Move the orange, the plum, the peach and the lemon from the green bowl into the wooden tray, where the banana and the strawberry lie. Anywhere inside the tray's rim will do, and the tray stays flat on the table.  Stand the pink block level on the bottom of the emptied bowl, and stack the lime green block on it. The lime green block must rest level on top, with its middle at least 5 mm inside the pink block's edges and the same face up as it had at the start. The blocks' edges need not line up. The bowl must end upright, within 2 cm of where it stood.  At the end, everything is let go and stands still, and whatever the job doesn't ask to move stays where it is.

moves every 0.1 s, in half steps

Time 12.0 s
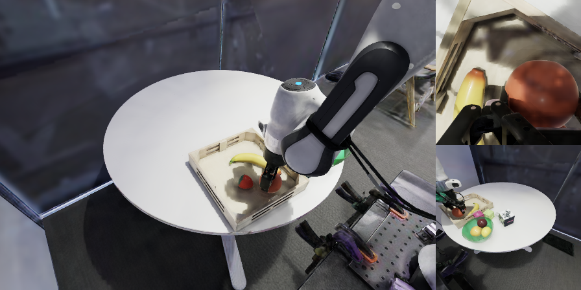C545 R543648354500600499451499413068e589488314

R492504503
R494504502
R496504501
hold
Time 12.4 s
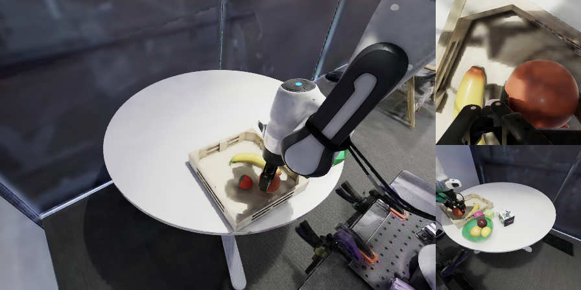C545 R542648354500600500449500414068e589488314

hold
hold
hold
hold
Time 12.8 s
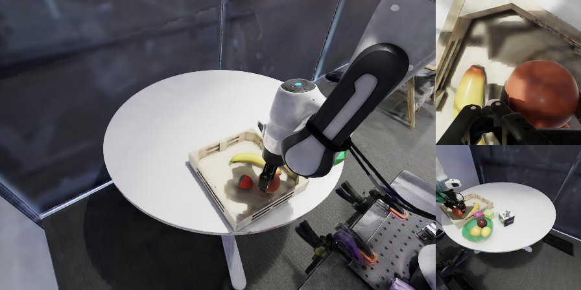C545 R542648354500600500450500414068e589488314

R502502499500500500515
R503502501500500500515
R503502501500500500515
R501500502500500500509
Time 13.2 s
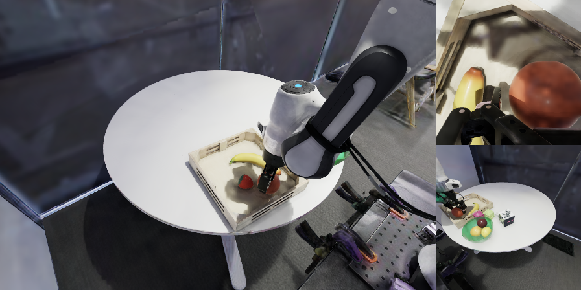C545 R542649354500600500450500414082e589488314

R499478503
R499456503
R506426504
R515402505
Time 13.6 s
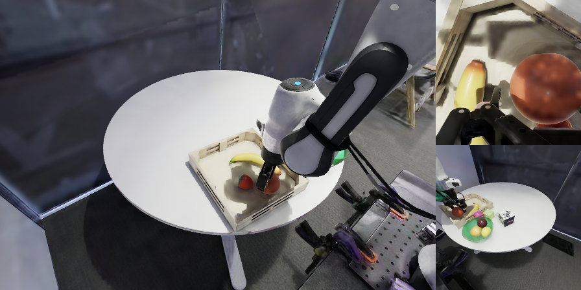C545 R541647355499600501450500413083e590487314

R535390513497498499500
R554386520497496497500
R576400527497490497479
R590416531497488497479
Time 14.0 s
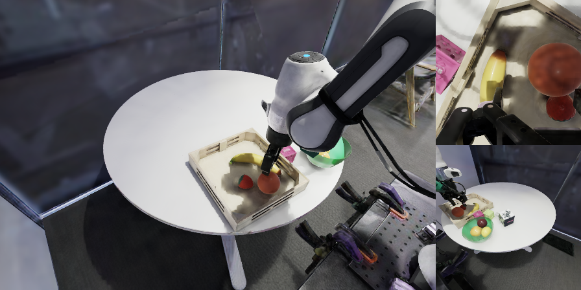C545 R544634362498600501450500413075e598481310

R598438534497484497483
R600452535497484497492
R599462536497482497500
R595468538497482497500
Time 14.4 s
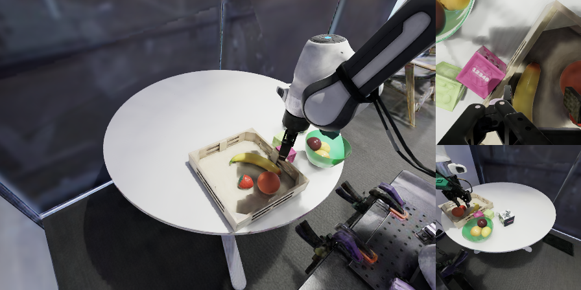C545 R557630371499600502456501410062e605478310

R592470536497482497500
R590472537496482500500
R589472538496482500500
R587470538496484500500
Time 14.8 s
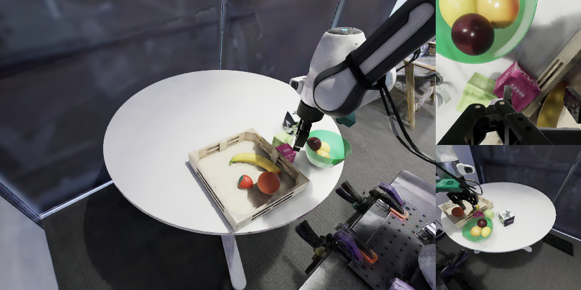C545 R569628380500600502462502408062e609478312

R579470535496486500500
R557472522494488500500
R544472516494490502500
R535474513494492502500
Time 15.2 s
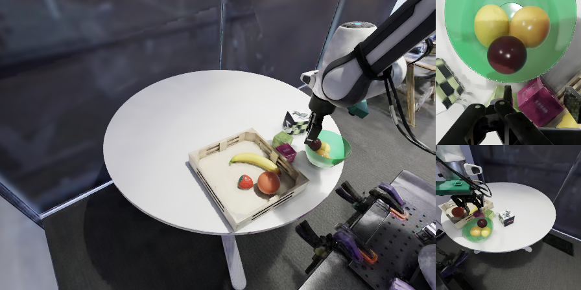C545 R579627386501600502466502406062e612477313

R532474512494494502500
R529476509494496502500
R525478506494496502500
R520478501494496502500
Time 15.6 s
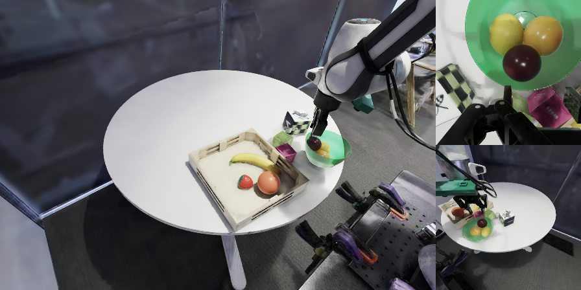C545 R583626390501600502467502406062e613477314

R516480498494496502500
R515480499494496502500
R515482499494498502500
R515482499494498502500
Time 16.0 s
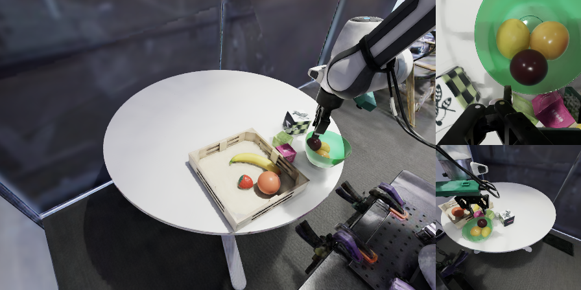C545 R586626391501600502468503405062e614477314

R511482496494498502500
R505484492494496502500
R502484489494496502500
R500486487494498502500
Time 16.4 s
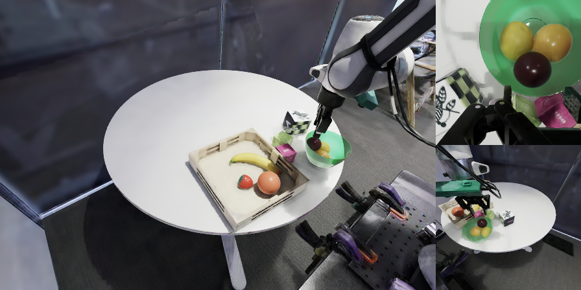C545 R587626392501600502468503405062e614477315

R500486487494498502500
R500486487494498502500
R498486490495498504500
R499486492
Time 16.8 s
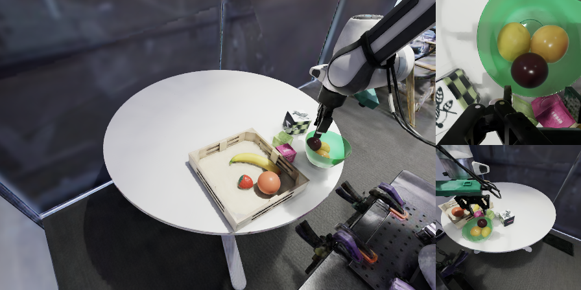C545 R587625391500600500469500405062e615477314

R498488494
R500492496
R500498496
R500502496
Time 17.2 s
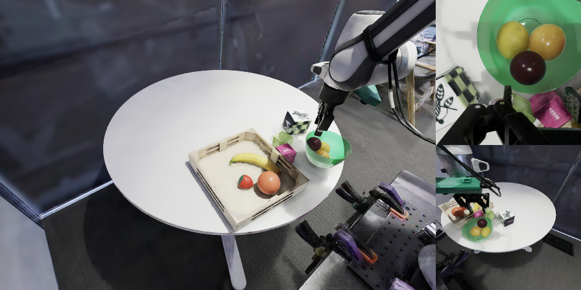C545 R586623391499600500469500405062e615476313

R500504496
R500504496
R500504496
R501504497
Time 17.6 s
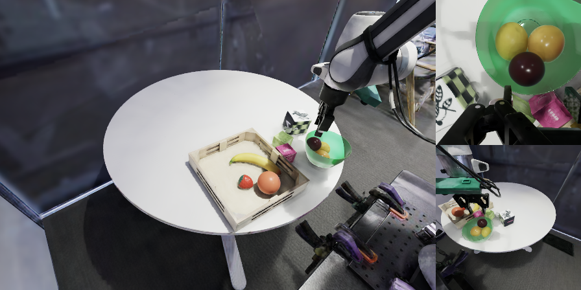C545 R587624391500600499469499405062e615476313

hold
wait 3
R507516506502504499500
R516532509502510499500
R516552509502512499500
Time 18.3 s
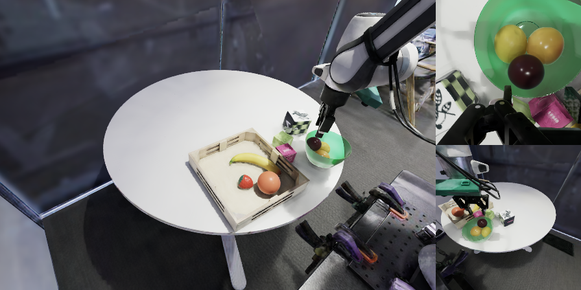C545 R588625390499600499467499405062e615477314

R512568510502514499500
R508560510502510499500
R504560511499508498500
R500554511
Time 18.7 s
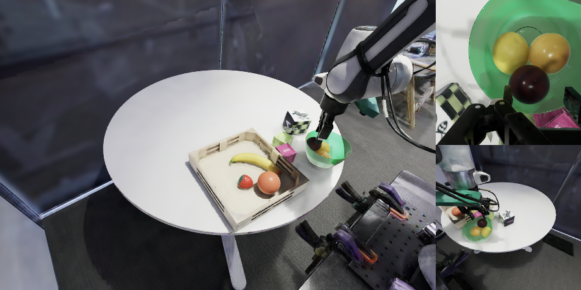C545 R590632390500600499463499407062e613479318

R497550514
R493542515
R493538515
R494536517
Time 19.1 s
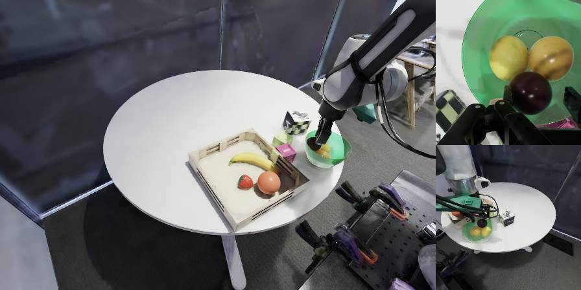C545 R590636389500600499463499407062e611481321

R494534517
R494534517
R493536515
R493532515
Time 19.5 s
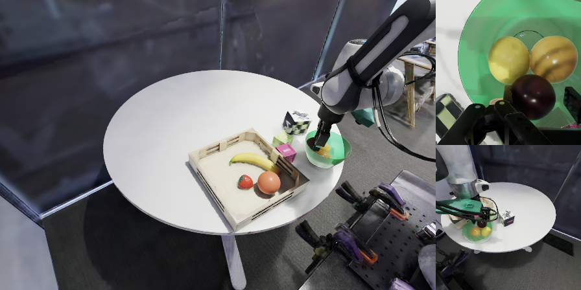C545 R590639389500600499462499408062e610483323

R493526515
R493520515
R494516517
R494514517
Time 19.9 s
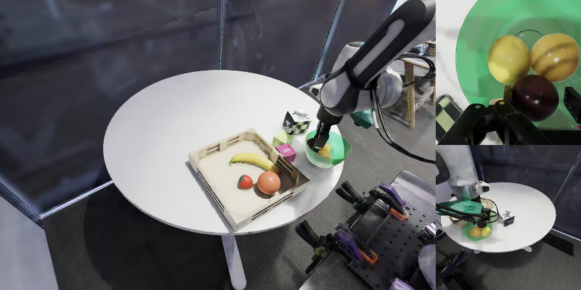C545 R590640389500600499462499407062e610484324

R495514515
R495512510
R498508505
hold
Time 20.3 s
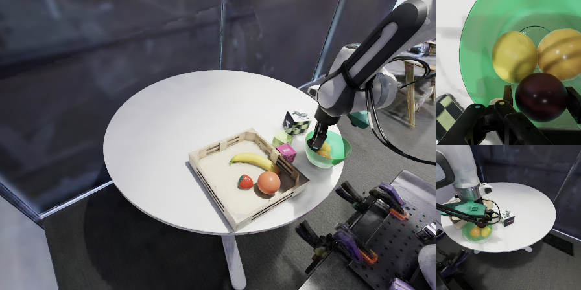C545 R589642391500600499462499407062e609485326

hold
R499496498
R501494497
R501494497
R501494497
R501494497
R501494497
R501494497
R501494497
R501496497503500501460
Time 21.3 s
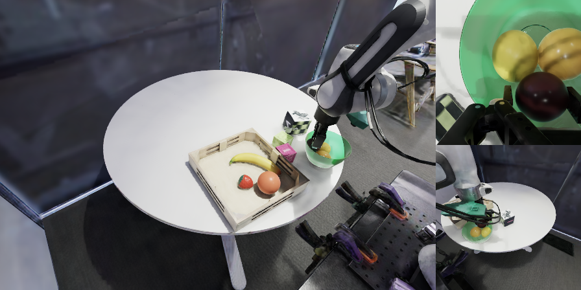C545 R589642391500600499462499407060e609485326

R501496497500500500460
R502498495500500500460
R502498495500500500460
R502500493500500500460
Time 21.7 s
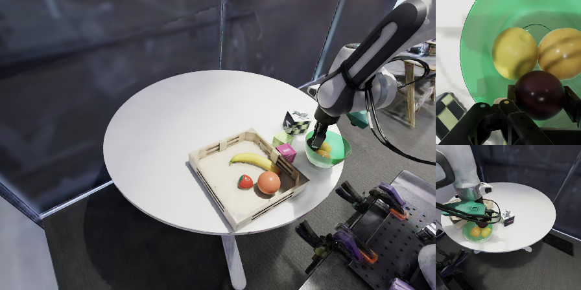C545 R589642391500600500462500407055e609485326

R502500495500500500460
hold
hold
R505486496
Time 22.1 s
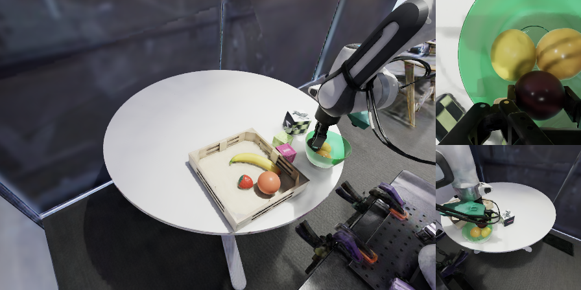C545 R589642391500600500462500407055e610485326

R509474495
R512458493
R518446491
R507430489497502499490
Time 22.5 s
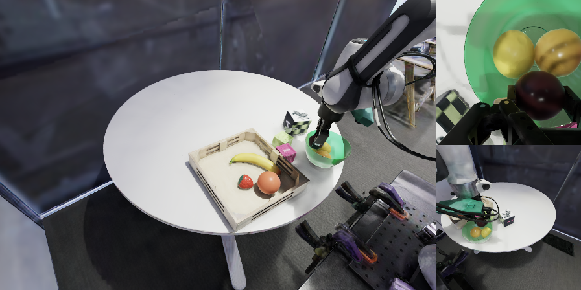C545 R590637391499600501461501408055e611482322

R493416488497506497490
R466416493497516497490
R443424495497526497490
R425448498497534497490
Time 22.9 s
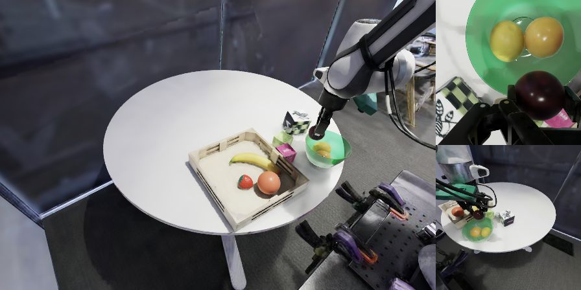C545 R585626390497600501455500411055e614477314

R415472506496540495490
R411494514495546493490
R407510519495550493490
R407524526495552493490
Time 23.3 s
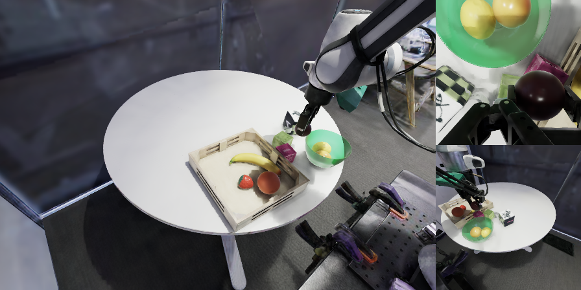C545 R571622389496600502436499423055e611477312

R406536528495554491490
R407544530495556491490
R405546531495556491490
R403548532495556491490
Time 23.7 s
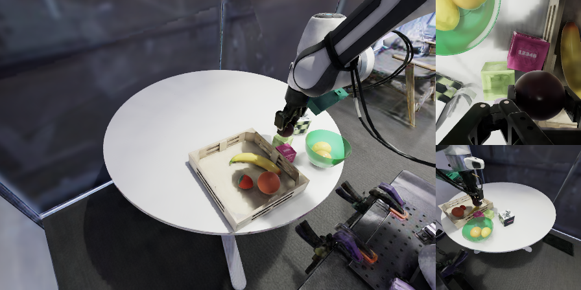C545 R557625391497600502419498442055e604481316

R403548532495556493490
R400548530495556493490
R400548530495554493490
R402552530495550493490
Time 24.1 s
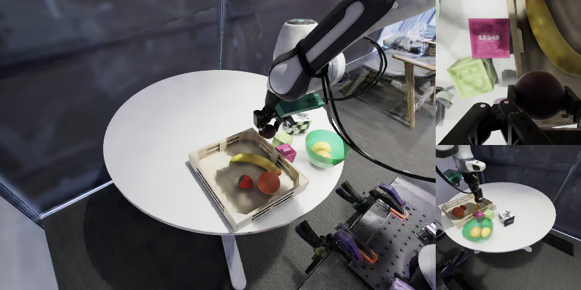C545 R543629393497600502407498465055e596486319

R402554530495546493490
R406564528495538493490
R416568527495532493490
R436562524495522493490
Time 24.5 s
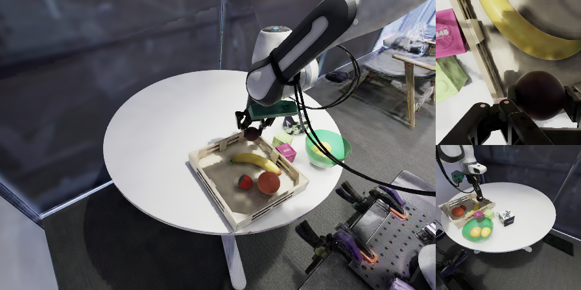C545 R530634395496600502402497481055e588493322

R460568519497514492490
R478566515497510492490
R487564511497506492490
R489560510497506492490
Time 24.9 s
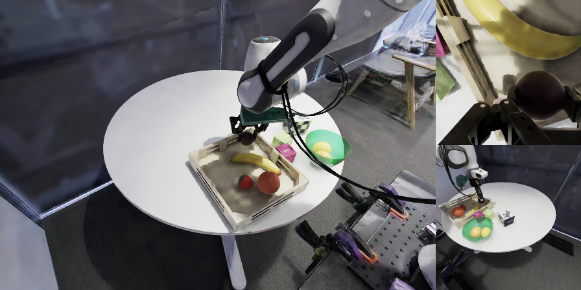C545 R528640396498600501401498484055e584498324

R489554510498504494490
R486544509499504496490
R488540509
R490538508
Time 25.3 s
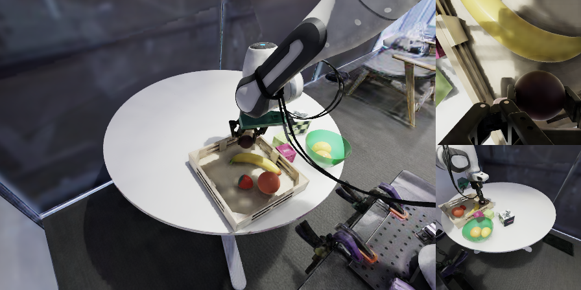C545 R528644396499600500401499485055e582501325

R492538507
R493542505
R493540505
R493536505
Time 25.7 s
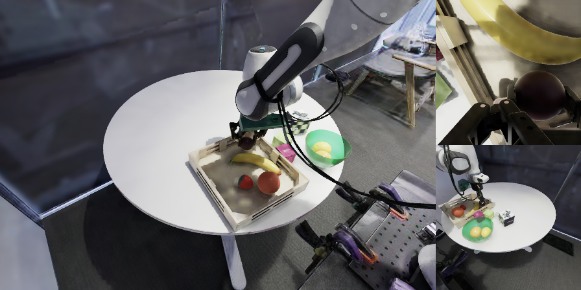C545 R528646396499600500401499485055e581502326

R491530505
R491526505
R489524506
R489524506
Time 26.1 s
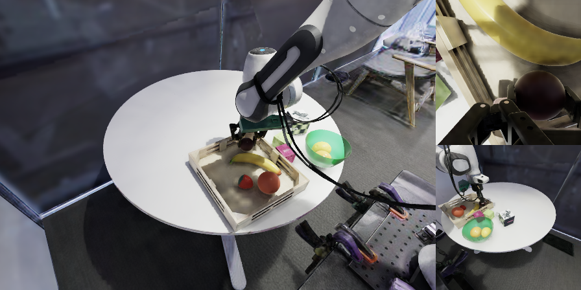C545 R528647396499600500401499485055e581503326

R489522506
R494518507
R496510506
R499506503
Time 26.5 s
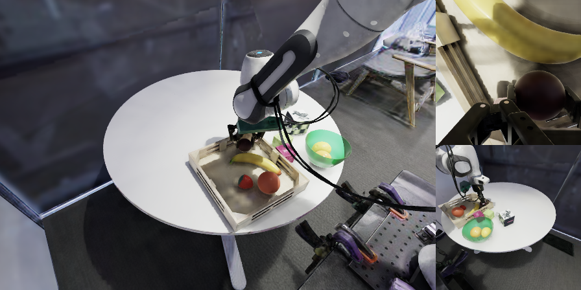C545 R527649397499600500401499486055e580505327

R502506499
R503506497
R505506496
R505506496
R505506496
R505506496
R505506496
R505506496
R505506496
R505506496499500498514
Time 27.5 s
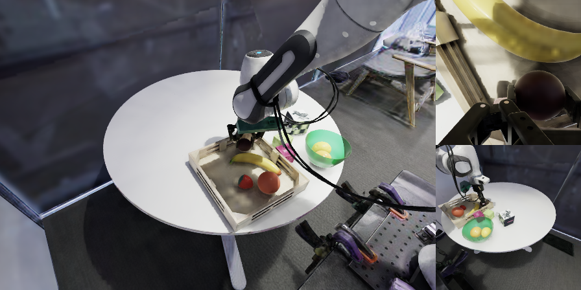C545 R527649397499600501401499486055e580505327

R505506496499500498514
R505506496499500498514
R502502499499500498508
R499470503
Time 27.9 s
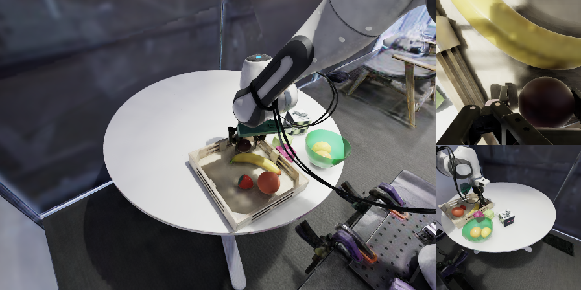C545 R528652396500600500401500486068e579506328

R495444504
R513418500
R531400493
R562398483496508500500
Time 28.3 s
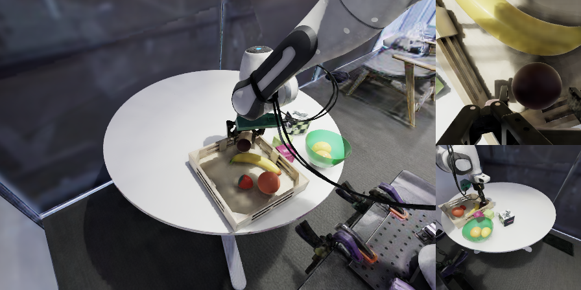C545 R526646399499600501401499487068e581503327

R588404474493514498500
R611424466491522499500
R621440459489526500500
R621450453487530500500
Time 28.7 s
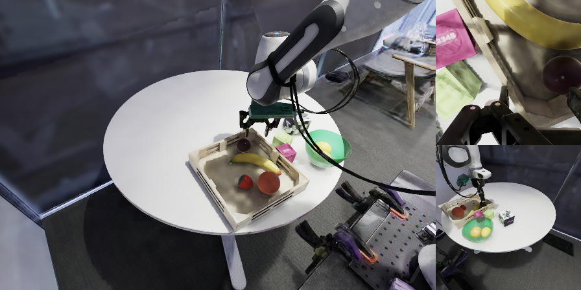C545 R539638399499600498400499498068e588495324

R619454452486534503500
R614454451484536504500
R611454453484538504500
R611454453483540506500
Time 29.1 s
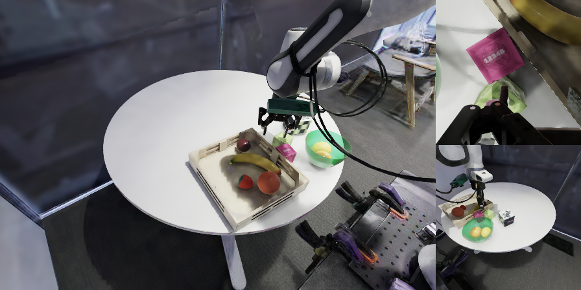C545 R554635396497600493401499516068e595490323

R608454452483542506500
R606454452483542506500
R604454451485542506500
R602454452485540506500
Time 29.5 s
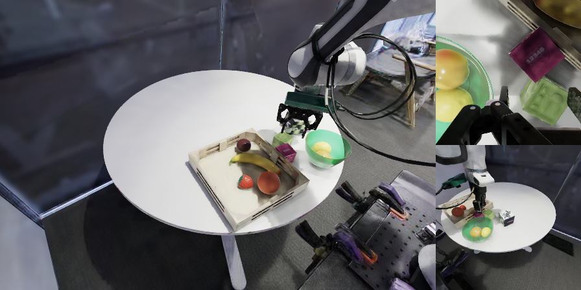C545 R569633394494599487407499536068e602486322

R601454450486538507500
R599454451488534507500
R593456453488532507500
R567460456489524506500
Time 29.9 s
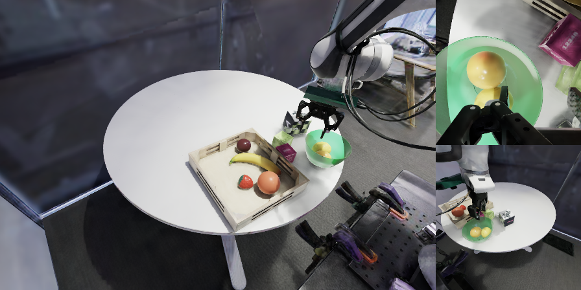C545 R584630392491598484414500551068e608482320

R555464458492516507500
R545468460494512507500
R541470461496508506500
R537470463496506506500
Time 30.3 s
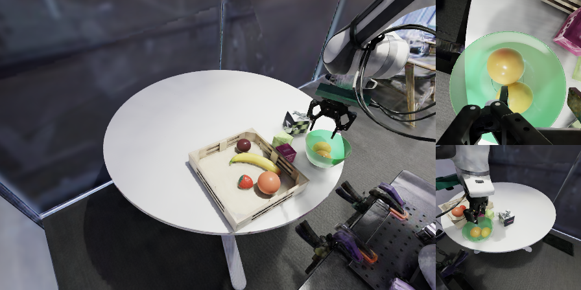C545 R591628391489598482418501557068e612480319

R532472465496504506500
R526472467498502505500
R524474468498502505500
R524474468
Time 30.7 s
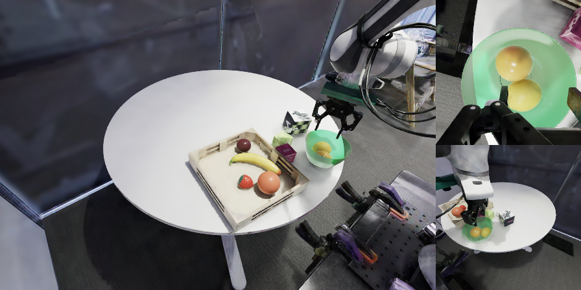C545 R595627390488598482419501559068e613479318

R525474469
R525474469
R519476472498498505500
R515478471498496505500
